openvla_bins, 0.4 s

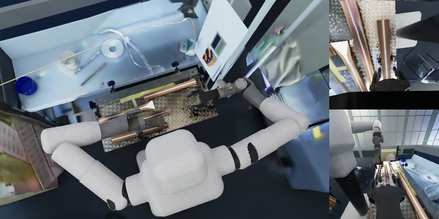R 134 -41 1109, -95 30 -9, -31 -92 23, 50. L -128 121 1207, 0 25 97, 29 93 -24, 46. Camera 1229, 1 -25 -97

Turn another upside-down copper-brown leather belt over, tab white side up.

128 128 128 128 128 128 178 128 131 137 128 130 127 164
